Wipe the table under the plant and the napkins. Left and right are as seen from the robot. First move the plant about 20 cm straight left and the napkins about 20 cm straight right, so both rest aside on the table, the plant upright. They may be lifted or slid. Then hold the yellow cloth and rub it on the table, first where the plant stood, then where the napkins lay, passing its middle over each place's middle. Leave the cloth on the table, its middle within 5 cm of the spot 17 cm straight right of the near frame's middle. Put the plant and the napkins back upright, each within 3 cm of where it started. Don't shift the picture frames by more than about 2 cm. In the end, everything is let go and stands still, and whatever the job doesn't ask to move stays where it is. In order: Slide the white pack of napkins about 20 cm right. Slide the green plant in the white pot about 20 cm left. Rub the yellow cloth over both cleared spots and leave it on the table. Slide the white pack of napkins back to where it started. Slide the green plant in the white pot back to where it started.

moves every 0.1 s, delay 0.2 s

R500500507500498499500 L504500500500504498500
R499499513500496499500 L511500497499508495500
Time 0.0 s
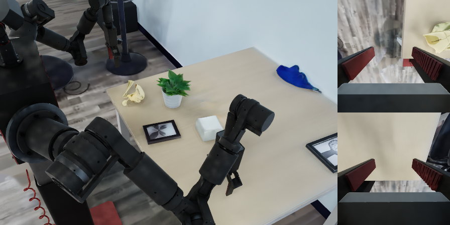C541 R545723407497600500547501412087e517690363 L427721600501600499546499411087e380693605

R497500528500490498500 L522500496498515491500e482491516
R497500541499486496500e510486513 L531501495497522488500e477490518
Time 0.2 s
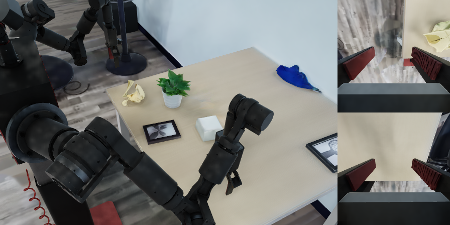C541 R545723408498600499548501413087e517690364 L427721600502600499542498409086e379693606

R496500550499483495500e512482518 L538501496496529484500
R496499551499481495500 L545501494495534481500
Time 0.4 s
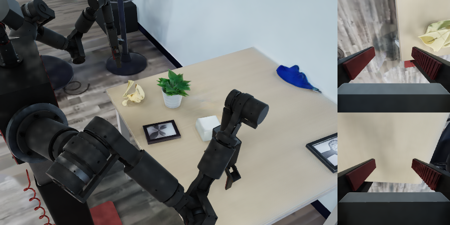C541 R544723415500600499555499417087e517688367 L433722600509600497529494404086e376692608

R496499553499482496500 L546501494495535481500
R496499554499483496500 L547501494495535481500
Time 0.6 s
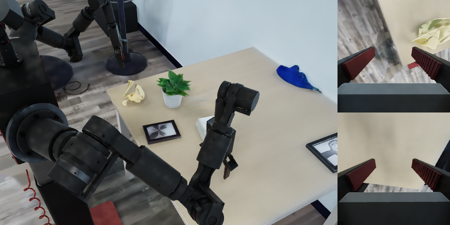C541 R544724426504600499566497425087e519685371 L441722598519598490503489401086e371691611

R495500553499483495500 L547501493494534480500
R495500553499483495500 L548501491493534480500
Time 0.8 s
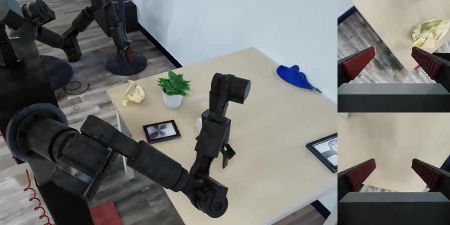C541 R543724437507600499575494434087e520683378 L450723597528594480473488404086e368691611

R495500553500483495500 L548505485491529479500
R495499554500483495500 L549507479488524479500
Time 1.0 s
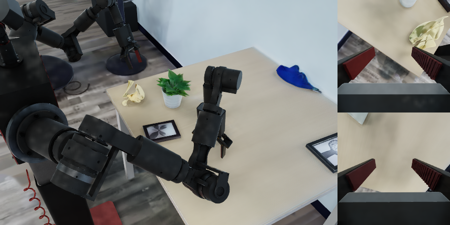C541 R542724448511599499583490445087e520680385 L460724596534589468447490416086e368692611

R495500553499483495500 L544513471484517480500
R496500553499483495500 L541515465480511480500
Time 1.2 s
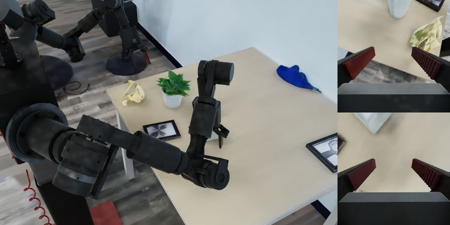C541 R541725459515599501589487456087e519678391 L469726593538581455428495430086e371693609

R496500553499483496500 L535518461478505482500
R495500553499483496500 L531520460477500485500
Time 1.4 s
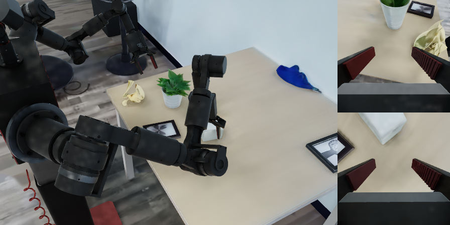C541 R541725470519598503593483468087e518675398 L478729587543568441420499440086e374696606

R495499553499483495500 L528519462479499486500
R495499553499483495500 L526517464480499487500
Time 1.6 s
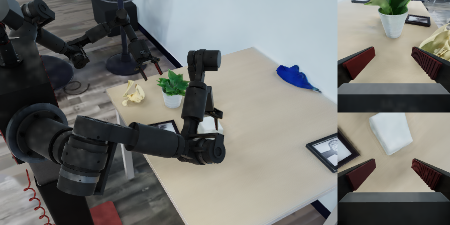C541 R540725481521598505596480481087e516672405 L484734580548553430418500443086e375700600

R495500553500484495500 L520510474485499491500
R495500553500484496500 L514504483490499495500
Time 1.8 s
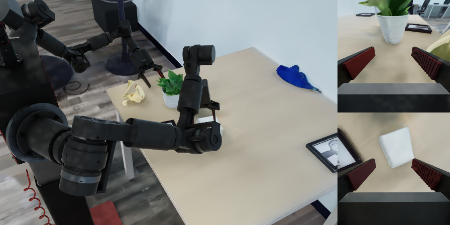C541 R539725492525597507597476495087e513668412 L489739572553537424418500443086e376704594

R495501550499484496500 L509499493496500497500
R496500547499485496500 L505497497
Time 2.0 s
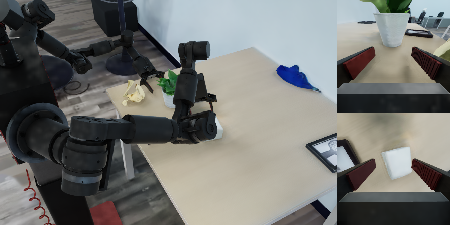C541 R538726504527596510596472507087e509665418 L492741567555527421418499443086e379705591

R496500533500490497500 L503496499
R497499520500495499500 L503497499
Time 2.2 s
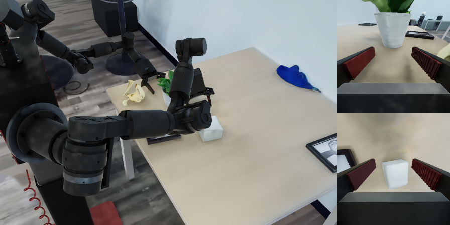C541 R537726516529595514592468523087e505660425 L493741566555525420418498443086e380705590

R499499508 L503497499
R501499501 L503497499
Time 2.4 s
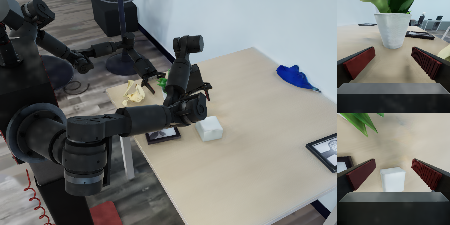C541 R537726520530594515591467526087e503658428 L493741566555525420418498443086e380705590

L502498500
hold
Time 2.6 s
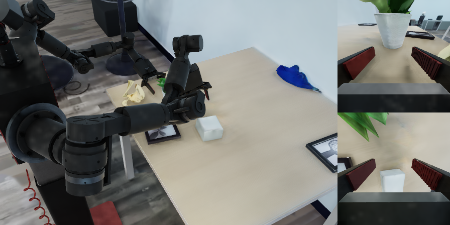C541 R536726522530594515590467528087e502657429 L493741566555525420418499443086e380705590

hold
hold
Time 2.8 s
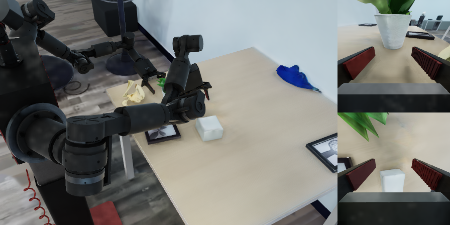C541 R536726522530594515590467527087e502657429 L494741566555525420418499443086e380705590

hold
R500504498499499500500 L503501496
R500509496499497500500 L506502492
R500519491497493501500 L511504485
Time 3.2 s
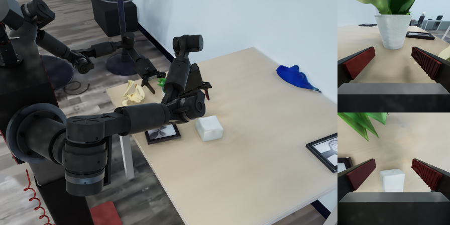C541 R536726522530594515590467527087e502657429 L494741566555524420418499443086e381705590

R500529487495490502500 L516506479499500500500
R501530485495491502500 L517505476
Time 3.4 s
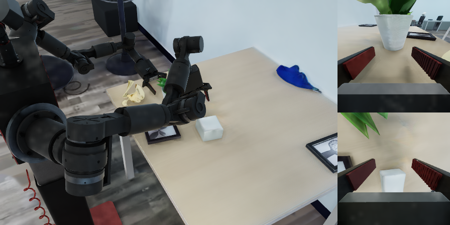C541 R536728521529595515589468531087e502658428 L496741564556524420418499443086e381705589

R502527484496492502500 L516504476
R506517480497495501500 L515502479
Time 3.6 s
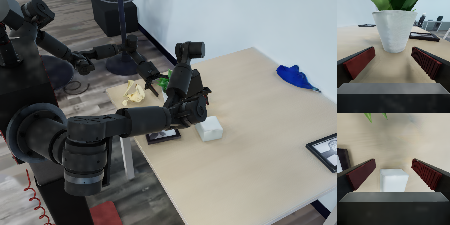C541 R536734518527595513587470539087e503661426 L499742560556523420418499442086e383705587

R510509476 L513501481
R514503473 L512500483
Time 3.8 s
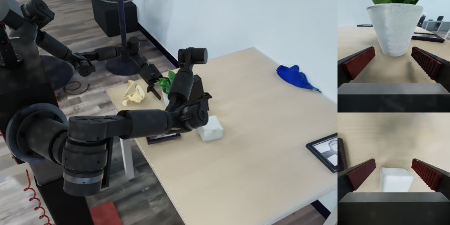C541 R537739515525596512585472544087e505663423 L502743555556523420418499443086e385706585

R516502471 L511500483
R518501467 L509500486
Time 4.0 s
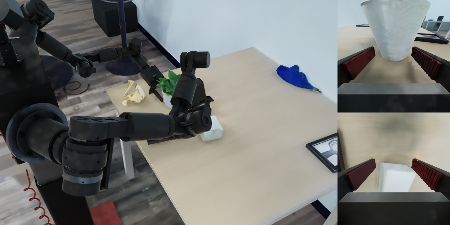C541 R539740510525596512585472545087e507666419 L505743552556523420418499443086e387706583

R519501463 L507500489
R520502461 L504500494500500500495
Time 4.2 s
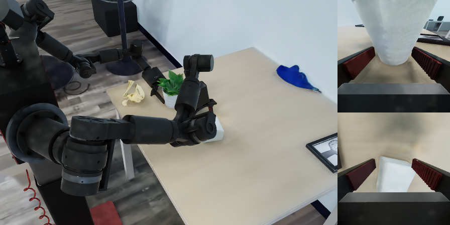C541 R542740505525596512585472546087e511668414 L507743549556523420418499443086e388706581

R520501462 L502500497500500500495
R520502462 L501500500500500500495
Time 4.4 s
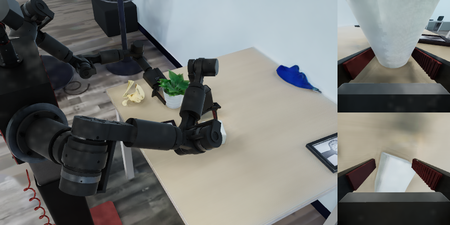C541 R546740497525596513585472545087e515670407 L508743547556523420418499443086e389706580

R520502461 L500500500500500500505
R520501461 L497500504
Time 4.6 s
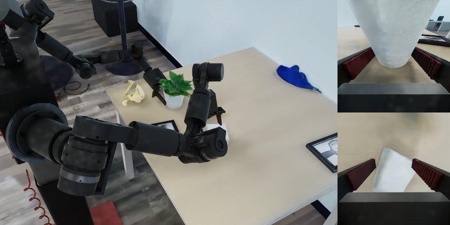C541 R550740490525596513585472545087e518671400 L509743546556523420418499443086e389706580

R520501461 L495501508
R520501463 L491501517500498500500
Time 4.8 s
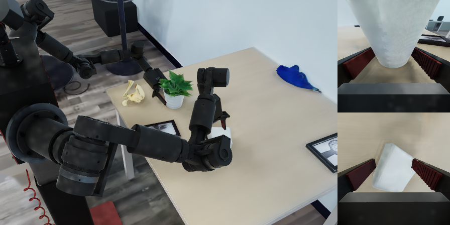C541 R553740483525596513584472546087e521672393 L509743546556523420418499443086e389706580

R519502464 L487500526
R514501472 L482501533500498500500
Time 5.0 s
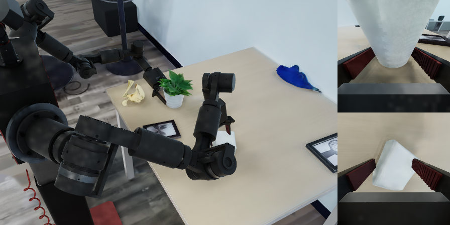C541 R557740476525596513584472546087e524672386 L508743548556523421419499442086e388706581

R509501481 L481501537500497500500
R504501491 L481501538500497500500
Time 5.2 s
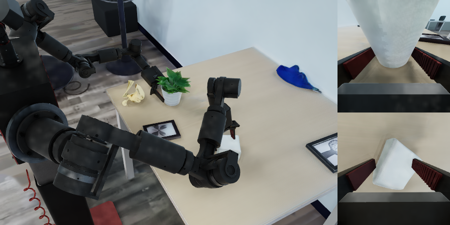C541 R561740469525596513584472545087e525672380 L505743554557523422419499441086e386706583

R502501496 L481501537500497500500
L480501538
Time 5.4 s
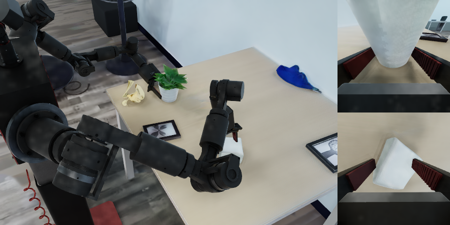C541 R562740466525596513585472545087e526672377 L501743562559523423421499439086e383706586

L480501538500498500500
L481500539500497501500
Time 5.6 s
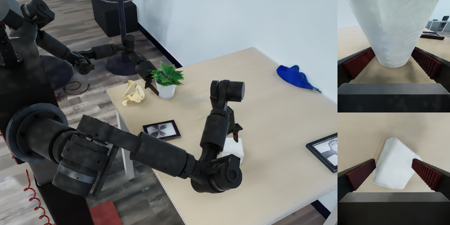C541 R562740466525596513585472545087e526672377 L497743569560523424422500438086e381705589

L480501538500497501500
L482500535
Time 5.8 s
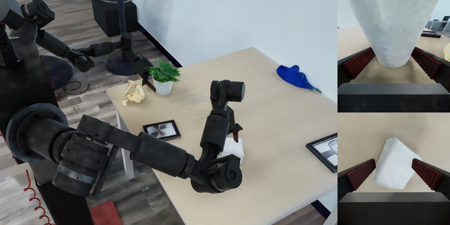C541 R562740466525596513585472545087e526672377 L493743576561523425423500437086e379704593

L484500532500498500500
L489500523
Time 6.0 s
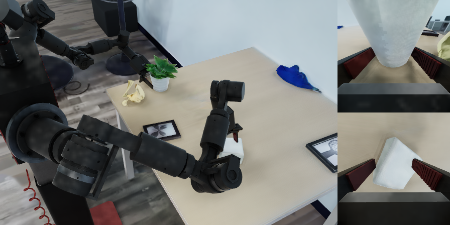C541 R562740466525596513585472545087e526672377 L489743584563523426424499436086e377702596

L493501514
L497500506
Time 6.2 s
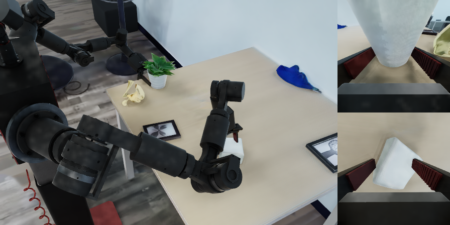C541 R562740466525596513585472545087e526672377 L487743590564523426424499435085e376701599

L499500502
hold
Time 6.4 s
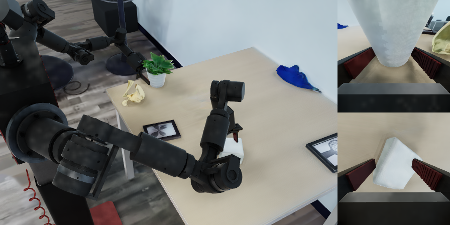C541 R562740466525596513585472545087e526672377 L485743592564523427425499434085e376700601

hold
L499502500500499500514
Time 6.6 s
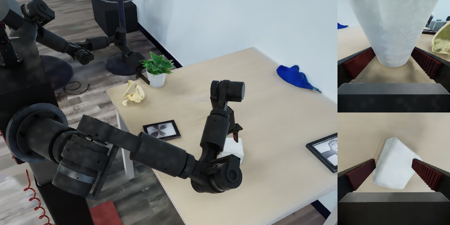C541 R562740466525596513585472545087e526672377 L485743592564523427425499434085e376700601

L499502500
L500502500
L500503500
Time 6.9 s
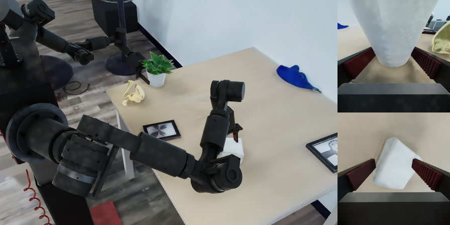C541 R562740466525596513585472545087e526672377 L485743592564523427425500434085e376700601

L494502507
L488501513
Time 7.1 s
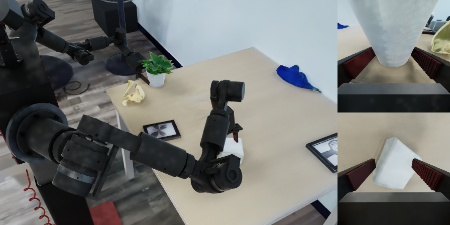C541 R562740466525596513585472545087e526672377 L485744592564523427425500434086e375700601

L486499516
L486499517
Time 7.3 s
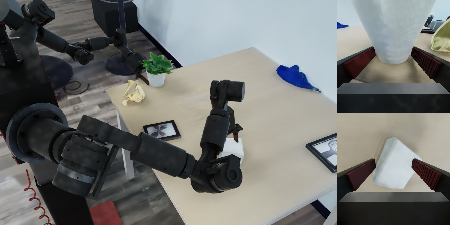C541 R562740466525596513585472545087e526672377 L484745594564523427425499434086e375699602

L492500510
L497500504
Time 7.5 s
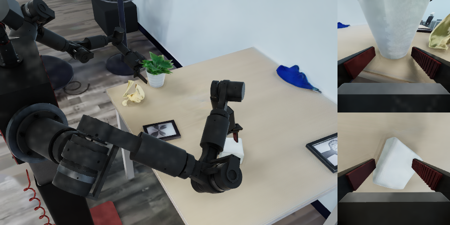C541 R562740466525596513585472545087e526672377 L481745597564523427425500434086e374698604

hold
hold
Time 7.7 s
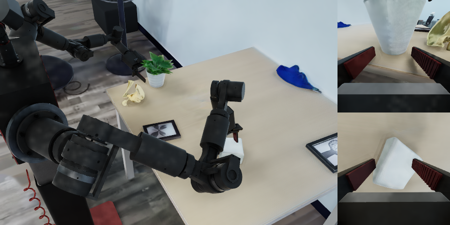C541 R562740466525596513585472545087e526672377 L479745599565523427425499434086e374697605

R502501495
R504501490
R508501481
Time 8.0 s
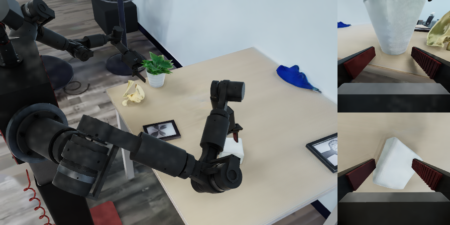C541 R562740466525596513585472545087e526672377 L479745599564523427425499434086e374697605

R512501474
R510501477
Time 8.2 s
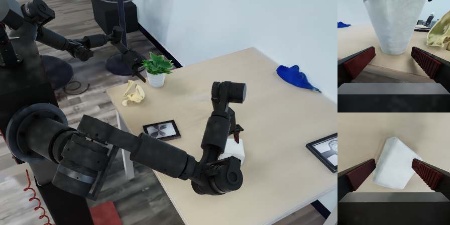C541 R563740464525596513584472546087e527672374 L479745599564523427425499434086e374697605

R507502482
R503502491
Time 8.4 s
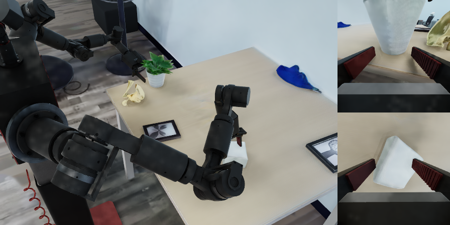C541 R566740459525596513584472546087e527672370 L479745599564523427425499434086e374697605

R502501496
hold
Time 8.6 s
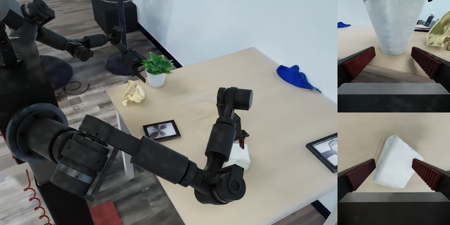C541 R567740456525596513584472545087e528671368 L479745599564523427425499434086e374697605

hold
hold
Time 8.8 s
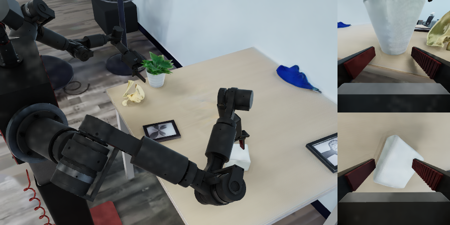C541 R567740456525596513584472545088e528671367 L479745599564523427425499434086e374697605

hold
R499501498
hold
R497493499 L495498505
R495486499 L489497511
R495470497 L482491515505500504500
R495455497 L477487515509500508500
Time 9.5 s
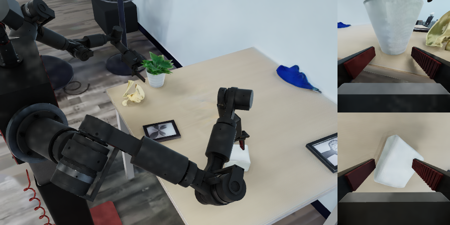C541 R566739455525596512585473545088e528670367 L478744600564523427425499434086e373697605

R502459493501499503500 L471480509517501513500
R507470489502498505500 L467474504522501519500
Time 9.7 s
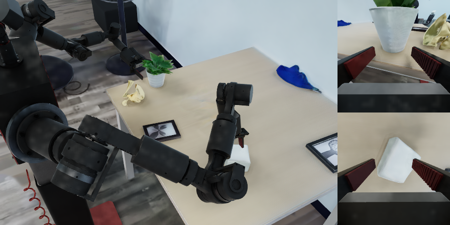C541 R565732454525596511585473545088e529668367 L474742604564529428426499433086e369697606

R519486478503499511500 L462467500528502522500
R526497471503498516500 L458464501532503524500
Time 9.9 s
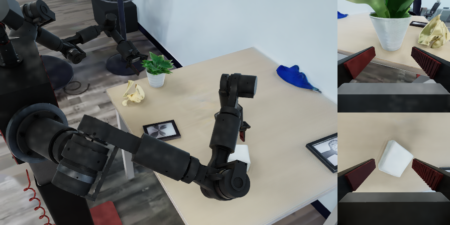C541 R565724453522597513585475546088e531664367 L468737605559544433426497433086e362698607

R531503466504499518500 L460468494534508522500
R531504466505499519500 L463474487533513520500
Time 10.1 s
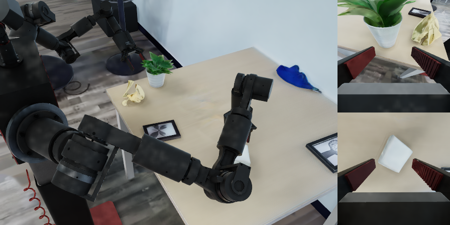C541 R569722448512598515585482549088e532662364 L460730605549566443426496432086e357694610

R523503475503501515500 L469482477530518517500
R514501485502502510500 L475487473527521514500
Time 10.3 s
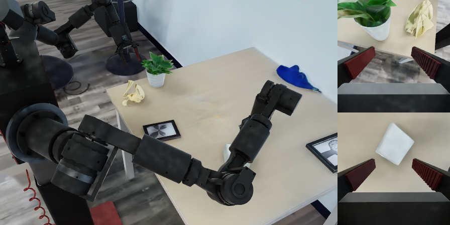C541 R575724441499598518586492551088e533659362 L451724604533585458423499437086e358687616

R506499495501500504500 L481492469524521512500
R502500499 L485494468521521511500
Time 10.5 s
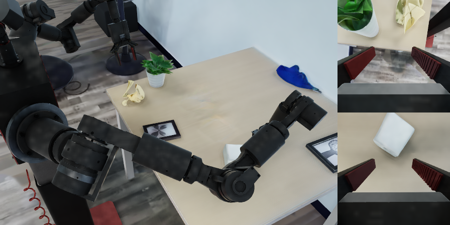C541 R580724436490598519587499550088e534657363 L445721598517595473415501447086e365681620

L498496464515521507500
L511497460509520503500
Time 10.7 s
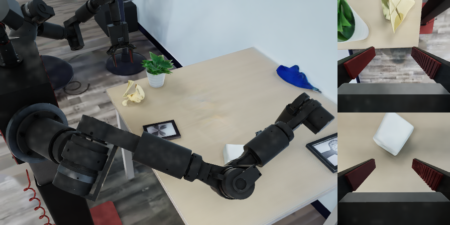C541 R581724435488597520587500550088e534656364 L441720592506599488408500460086e375677620

L526499451504521501500
L536500443501523500500
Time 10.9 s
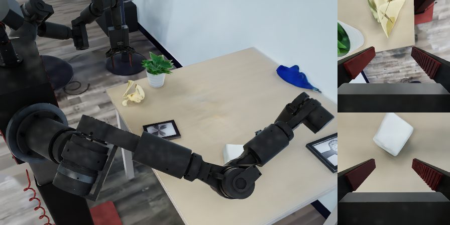C541 R581724435488597520587500550088e534656364 L441719585500600497403499474086e386676617

L535499446500521500500
L531499452500518500500
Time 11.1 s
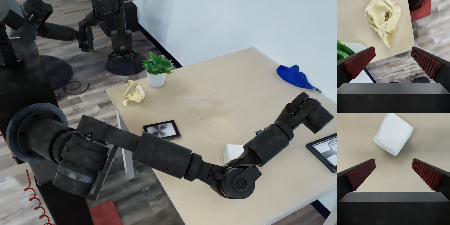C541 R581724435488597520587500550088e534656364 L448719572498600500400498494086e398675610

L522500467500512499500
L514500479500507499500
